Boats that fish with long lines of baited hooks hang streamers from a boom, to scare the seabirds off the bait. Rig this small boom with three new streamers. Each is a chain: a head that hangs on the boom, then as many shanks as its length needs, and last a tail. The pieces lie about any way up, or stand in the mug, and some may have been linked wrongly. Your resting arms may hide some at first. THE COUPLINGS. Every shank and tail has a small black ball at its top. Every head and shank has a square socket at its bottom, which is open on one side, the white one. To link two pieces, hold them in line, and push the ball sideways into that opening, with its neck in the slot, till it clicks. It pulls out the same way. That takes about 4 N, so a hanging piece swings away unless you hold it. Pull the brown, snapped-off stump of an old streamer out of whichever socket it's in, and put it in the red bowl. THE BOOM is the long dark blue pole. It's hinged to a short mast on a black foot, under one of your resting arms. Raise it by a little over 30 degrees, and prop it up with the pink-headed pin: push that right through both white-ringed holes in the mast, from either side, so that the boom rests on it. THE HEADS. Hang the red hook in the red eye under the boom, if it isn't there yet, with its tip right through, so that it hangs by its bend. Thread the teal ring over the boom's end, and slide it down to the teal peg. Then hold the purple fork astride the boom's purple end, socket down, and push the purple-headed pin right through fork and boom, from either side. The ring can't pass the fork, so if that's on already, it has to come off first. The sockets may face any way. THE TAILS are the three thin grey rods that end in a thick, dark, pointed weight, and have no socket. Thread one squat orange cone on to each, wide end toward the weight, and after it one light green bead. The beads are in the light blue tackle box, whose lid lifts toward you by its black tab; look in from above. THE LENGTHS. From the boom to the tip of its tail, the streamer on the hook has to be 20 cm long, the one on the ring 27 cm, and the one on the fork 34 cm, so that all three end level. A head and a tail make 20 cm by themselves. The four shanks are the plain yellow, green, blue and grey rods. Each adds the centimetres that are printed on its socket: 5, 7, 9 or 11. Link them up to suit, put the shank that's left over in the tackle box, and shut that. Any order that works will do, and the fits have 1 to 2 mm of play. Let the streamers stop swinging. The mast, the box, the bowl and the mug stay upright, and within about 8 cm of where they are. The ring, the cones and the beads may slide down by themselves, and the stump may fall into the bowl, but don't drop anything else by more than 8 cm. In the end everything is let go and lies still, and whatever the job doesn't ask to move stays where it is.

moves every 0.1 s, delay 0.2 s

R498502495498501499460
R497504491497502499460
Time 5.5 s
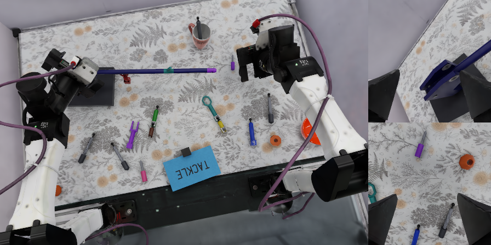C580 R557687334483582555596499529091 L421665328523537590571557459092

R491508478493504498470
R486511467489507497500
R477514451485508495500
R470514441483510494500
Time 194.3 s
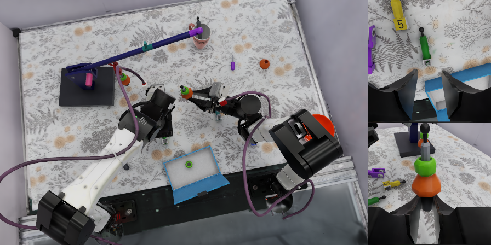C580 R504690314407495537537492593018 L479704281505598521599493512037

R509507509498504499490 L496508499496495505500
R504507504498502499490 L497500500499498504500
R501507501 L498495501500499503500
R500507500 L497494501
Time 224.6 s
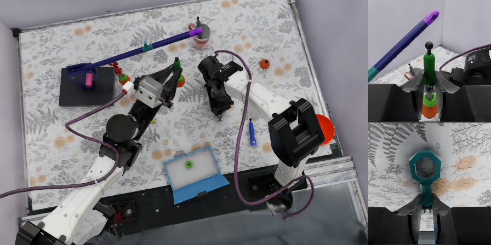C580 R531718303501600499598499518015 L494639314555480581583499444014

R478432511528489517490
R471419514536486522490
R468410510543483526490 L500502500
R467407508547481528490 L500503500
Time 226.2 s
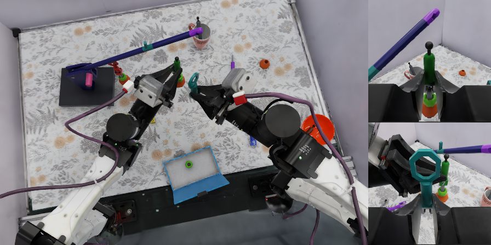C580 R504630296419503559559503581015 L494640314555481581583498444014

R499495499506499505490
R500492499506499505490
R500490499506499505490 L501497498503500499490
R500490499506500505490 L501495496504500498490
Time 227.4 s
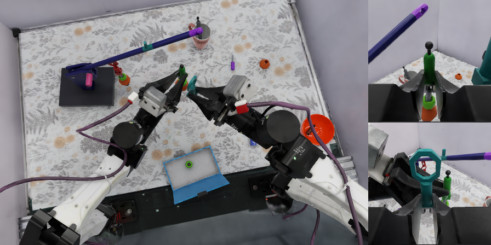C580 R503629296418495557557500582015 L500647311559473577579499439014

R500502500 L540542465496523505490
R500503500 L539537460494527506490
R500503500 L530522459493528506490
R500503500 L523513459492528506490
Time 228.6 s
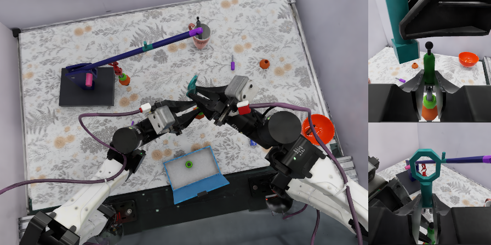C580 R503629296418494557557500582015 L510649293587478544545499411014

L500503497
L501504497
L500503498
L500503498
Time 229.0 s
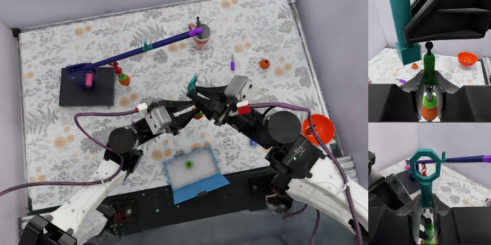C580 R503629296418495557557500582015 L509648292588479543544500410014

L500502498
L500502498
hold
hold
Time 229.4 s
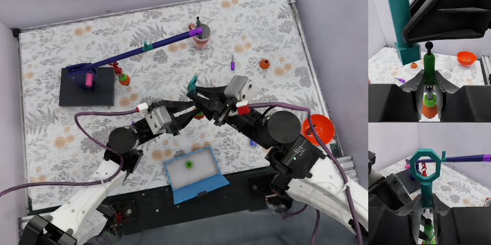C580 R503629296418495557557500582015 L509648292588479542543499410014

L500502500
L500502500
L500502500
L500502500
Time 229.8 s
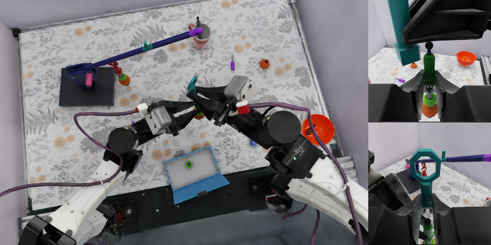C580 R503629296418495557557500582015 L509648292588479542543499410014

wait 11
L500501500
L499500500
L498500500500501500490
L496500501
L494500502
L493500503
L494500503
L494500504
L495499504
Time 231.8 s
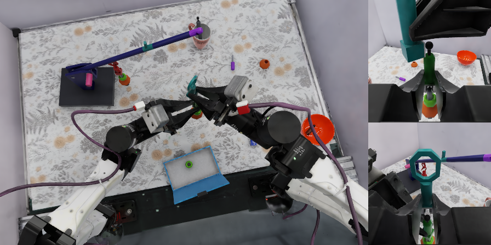C580 R503629296418495557557500582015 L507648293588480542543499410014

L495499504501500500490
L497499503
L499499502
L499499502
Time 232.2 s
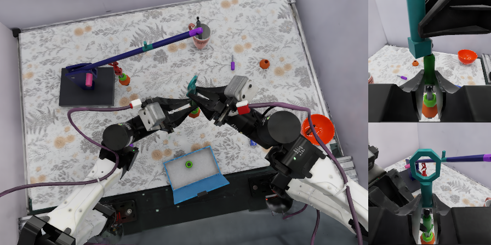C580 R503629295418495557557500582015 L506648294589480542543499410014

L500499502
L500499502
L500499502
L500499502
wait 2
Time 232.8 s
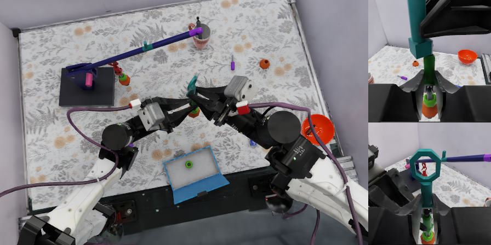C580 R503629295418495557557500582015 L505648294589480542543499410014

hold
hold
hold
hold
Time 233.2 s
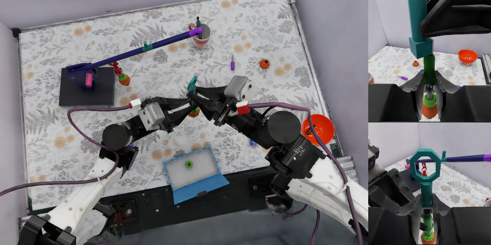C580 R503629295418495557557500582015 L505648294589480542542499409014

L500499500
L499499500
L497499500500501500490
L496499501
L493499503
L491499505
L490500508
R501500502 L490500510
R502499503 L490499511499496499490
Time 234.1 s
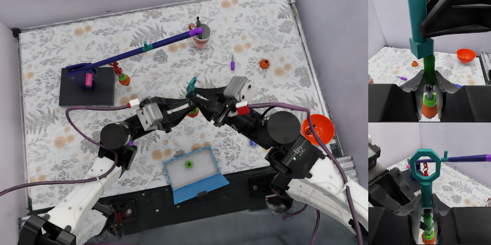C580 R502629295417495556556501583015 L505648294590480539540500408014

R503498503 L491499510498496499490
R503498503 L492499510498495499490
R502498502 L495500508498496499490
R502498502 L499499504498497499490
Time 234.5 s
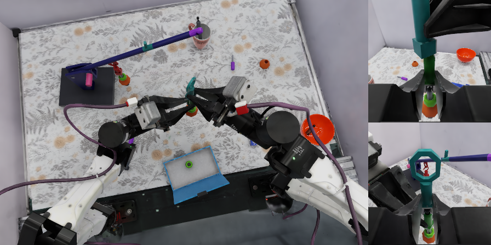C580 R502630295417496556556501583015 L503648295590480539540501408014

R501498501 L502499502498498500490
L503499500
L504499499
L504499499
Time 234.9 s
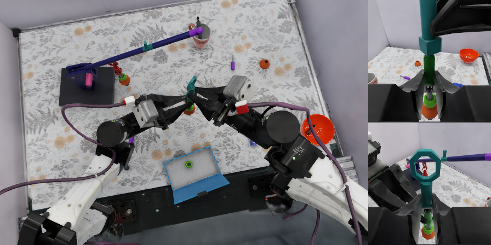C580 R503630295418496557557501582015 L502648296589479540541501409014

L503499500
L502499500
L502499500
L502499500
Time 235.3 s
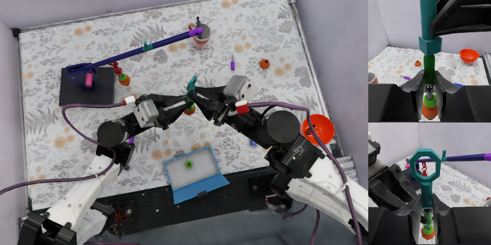C580 R503630296418496557557501582015 L502648296589479541542500409014

hold
R500498498
R499498498
R499498498
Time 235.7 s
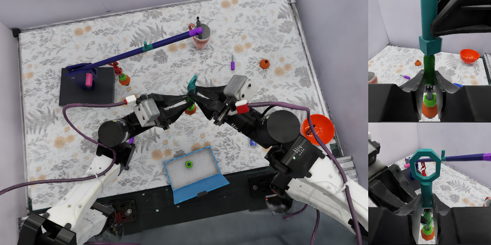C580 R503630296418496557557500582015 L503648296588480542543499410014

R499498498
R499498498
R499498498
R499498498
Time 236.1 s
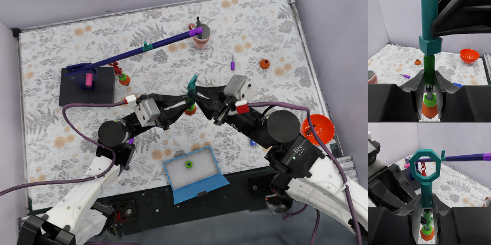C580 R503630296418496557557500582015 L503648296588481543543499410014

R499498498
R499499498
R500499498
R500499499
R500499499
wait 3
L500500500
L501501500
L501502500
L501504500
L501505500
L501506501
L501506501
L501507501
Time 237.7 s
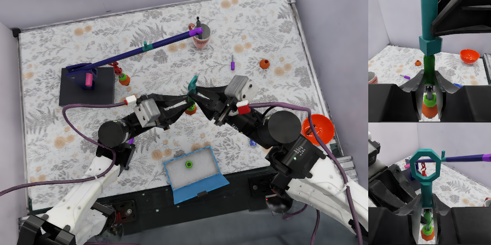C580 R503629296418495557557500582015 L503648296588480542543499410014

L501507501
L501507501
L501507501
L501507501
L500507501
R499502500 L500507500
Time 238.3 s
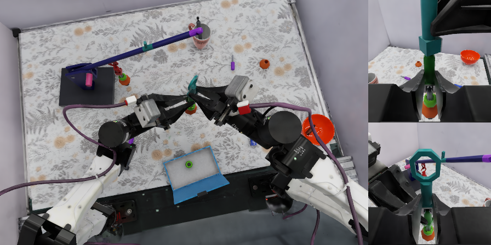C580 R503629296418495557557500582015 L503648296588479542543500410014

L500507500
L500507500
L500507500
L500506501497500501490
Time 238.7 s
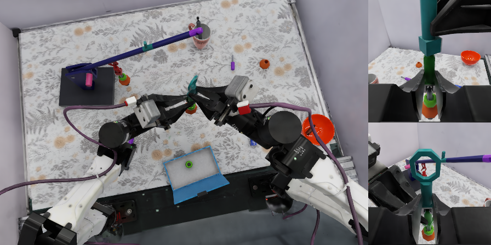C580 R503629295418495557557500582015 L503648296588478542543501410014

L500506501
L500505501
L500505501
L500505500
L500505500
L500505500
L500503500
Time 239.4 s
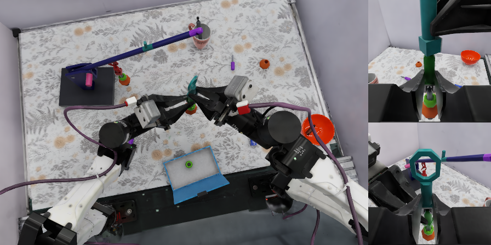C580 R503630296418496557557500582015 L503648296588479542543500410014

R500498500 L500502500
R500497500
R500497500
R500497499
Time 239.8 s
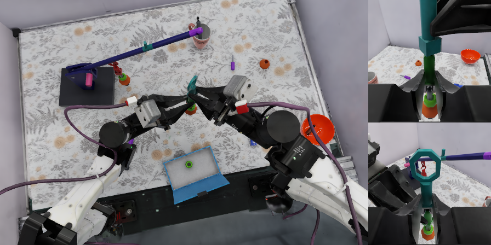C580 R503630296418496557557500582015 L503649296588480543543499410014

R499500500500500500490 L500502500500500500518
R499503502 L500503500500500500518
R500502501 L500501500500500500517
R500503501 L500492499503500499500
R500505501 L498482498506500497500
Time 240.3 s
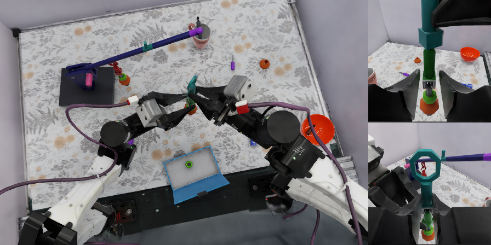C580 R503629296418495557557500582015 L503652296588483543543497410031

R501506500 L497477497508500496500
R501506500 L494478495509501496500
R501506500 L492481492509502496500
R500505498499497498490 L488483489509502496500
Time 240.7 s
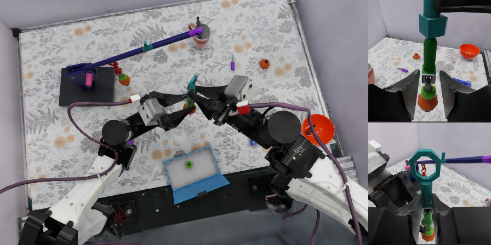C580 R503629296418494557557500582015 L503654296589485544544495410031

R500504497499495498490 L484482488510502496500
R499505498499490497490 L483478488510501495500
R499506501499486496490 L484475488511501495500
R502507507499480494490 L487473490511501495500
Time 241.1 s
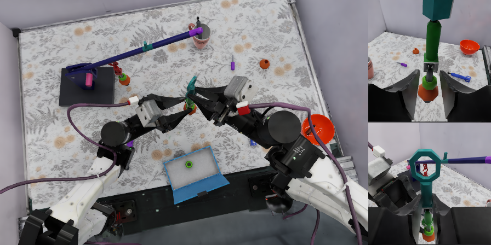C580 R502629295416494554554500584014 L500658295589487545544493411031

R502506510499475493490 L489474492511501495500
R508503520499473492490 L492474494511501495500
R513503525498472492490 L494474494511501496500
R518506534498476491490 L495472494511501496500
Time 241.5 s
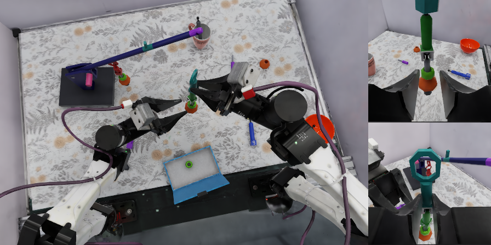C580 R505630302409498540540499591014 L497659294588487545545493411031

R521511540496480491490 L495472495511501496500
R519513539496484492490 L495472495510501496500
R518513538495488493490 L496473495510501496500
R513511530496492495490 L497475495510501496500
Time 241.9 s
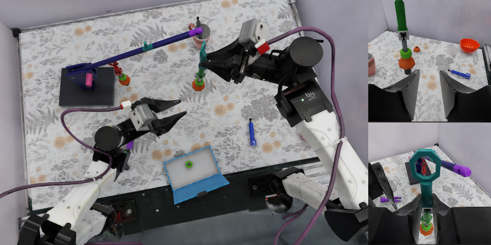C580 R510629317404503527527498596014 L497659294588486545545494411031

R509508524497496497490 L499480496508501496500
R505507513497497497490 L499487499505500498500
R503507508496498498490 L499494501
R504506504496499498490 L500497501
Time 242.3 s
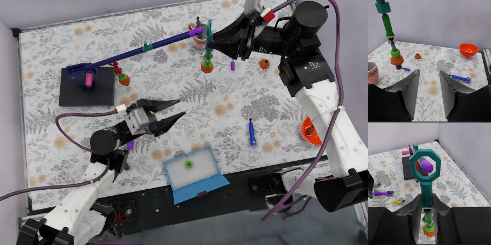C580 R513631328402506521521498598015 L496653292588480542543499410031

R505507502496500498490 L500498501
R505507502496500498490
R505507502496500498490
R505507502496500498490
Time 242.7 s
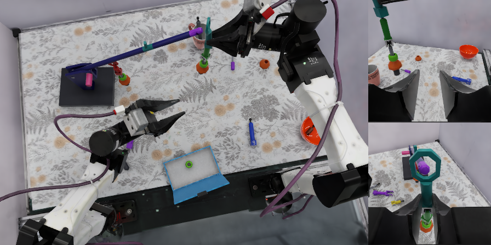C580 R513631329402506520520498598015 L496652292588479542543500410031

R505507502496500498490
R504506502496500498490
R503506500497500498490
R501504499
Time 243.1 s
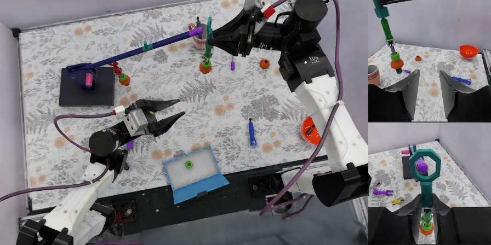C580 R514631330402507520520499598015 L496652292588479542543500410031

R500503498
R500500499
hold
hold
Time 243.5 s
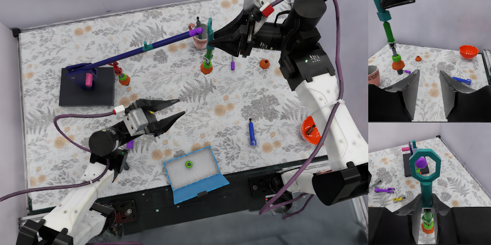C580 R514633330402509520520501598015 L496652292588479542543500410031

hold
R500498500
hold
hold
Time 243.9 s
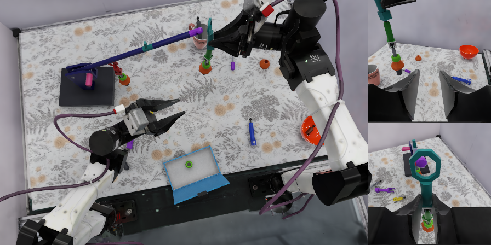C580 R514633330402509520520501598015 L496652292588480543544499410031

hold
hold
hold
hold
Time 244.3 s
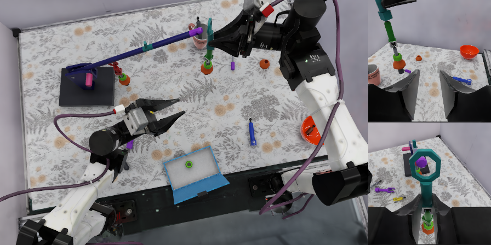C580 R514633330402509520520501598015 L496652292588480543544499410031

hold
hold
hold
hold
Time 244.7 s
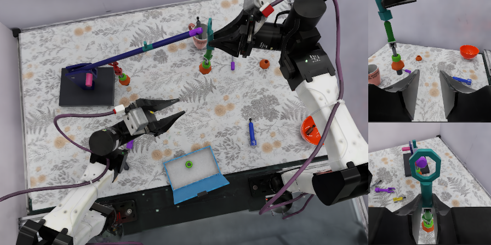C580 R514633330402509520520501598015 L496652292588480543544499410031

hold
hold
hold
hold
hold
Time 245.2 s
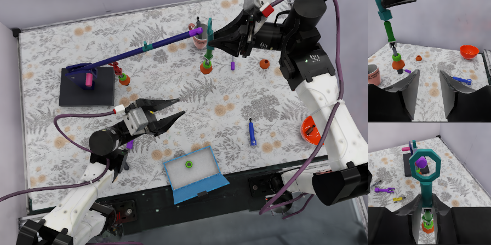C580 R514633330402509520520501598015 L496652292588480543544499410031

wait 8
R499501500
R498502501
R495503501500501500490
R492504502
R490506501
R487509500
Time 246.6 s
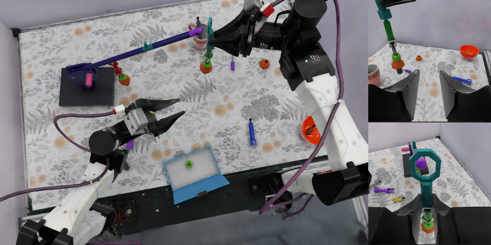C580 R514632330402508520520499598015 L496652292588480543544500410031

R486512499
R486515499497500499490
R490516500496501499490
R493517501495501498490
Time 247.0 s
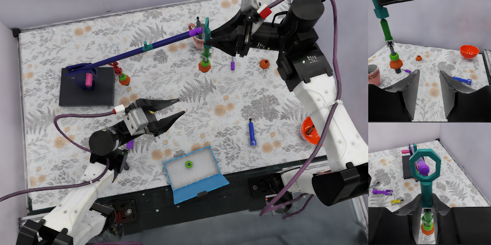C580 R511631329402507519519496598014 L496652292588480543544500410031

R494517502495501498490
R495518502495501498490
R495518502495501498490
R495517502495501498490
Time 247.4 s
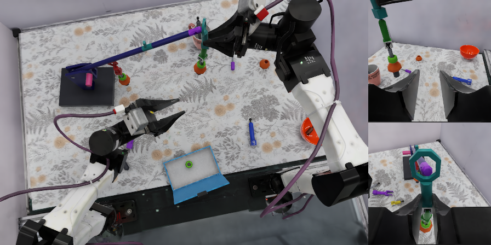C580 R510631329402507519518496598015 L496652292588480543544500410031

R496517502495501498490
R497515501495501499490
R498514501496501499490
R498513500496501499490
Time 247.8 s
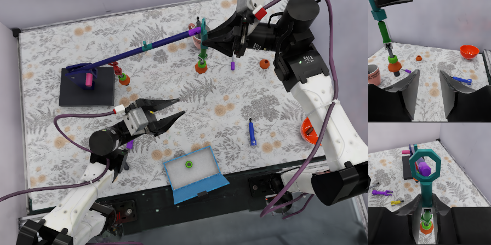C580 R510632329402507519519497598015 L496652292588480543544500410031

R500502500
R502493499
R503492499
R503492499
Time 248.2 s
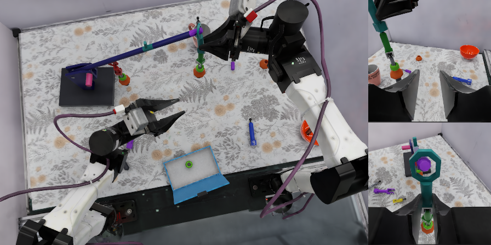C580 R508638329402510519520502598015 L496652292588480543544500410031

R503492499
R503492499
R503492499
R502492499
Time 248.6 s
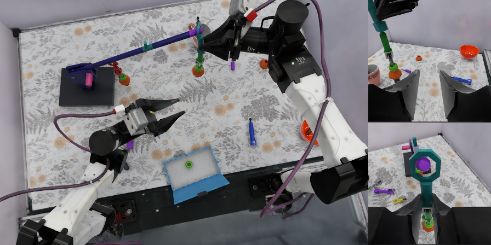C580 R509638329402510520520502598015 L496652292588480543544500410031

R501492499
R501493498
R501493499
R501493498
R500495498
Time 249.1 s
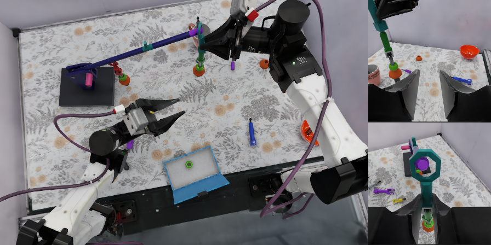C580 R509637330403510520520502598015 L496652292588480543544500410031

R499496499
R499497499
R499498500
R499498500
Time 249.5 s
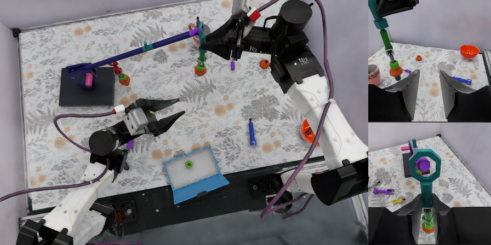C580 R509636329403509520520501598015 L496652292588480543544500410031

R499498500
R499500500
R498502501
R496503502
R494504502500501500490
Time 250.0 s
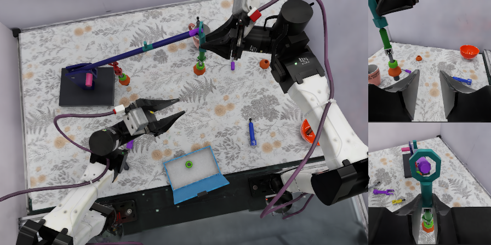C580 R509635329402509520520500598015 L496652292588480543544500410031

R492505502
R489507502
R491508502
R490511503
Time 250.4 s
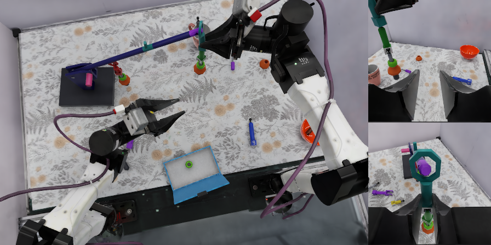C580 R509635329402508520520499598015 L496652292588480543544500410031

R490513504
R490513503
R489515504
R488517504497501499490
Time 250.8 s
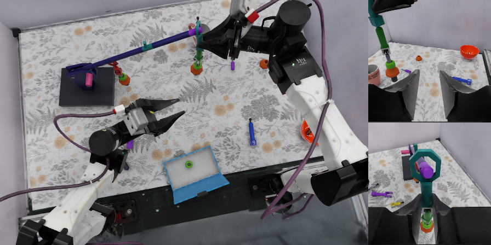C580 R507634329402507520520497598015 L496652292588480543544500410031

R489518504497501499490
R488521504496501499490
R487524504496500498490
R488526504495500498490
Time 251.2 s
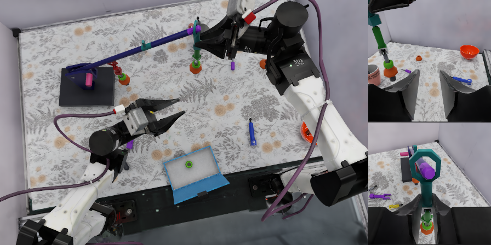C580 R505633329402506521521496598015 L496652292588480543544500410031

R488528504494500498490
R488529504495501498490
R489529504495501498490
R489532503494500497490
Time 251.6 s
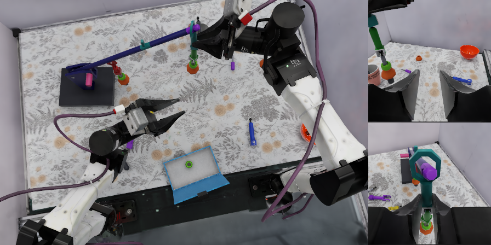C580 R504633329402505521520495598015 L496652292588480543544500410031

R489534503493500497490
R490533503493500497490
R490534503493500497490
R491533502492500497490
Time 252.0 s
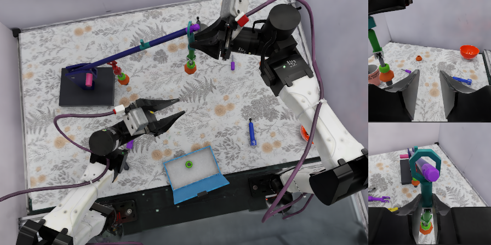C580 R502634329402505521520495598015 L496652292588480543544500410031

R492532502493500497490
R493531502493500497490
R494530503493500497490
R494530503493500497490
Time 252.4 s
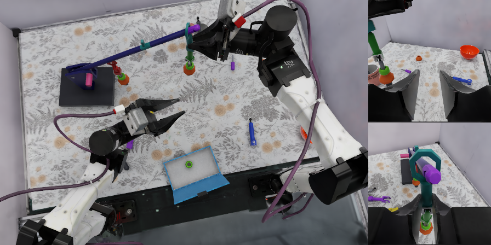C580 R501635329402505520520495598015 L496652292588480543544500410031

R494530503493500497490
R494530503493500497490
R495526502494500497490
R497517501496501498490
R500505501
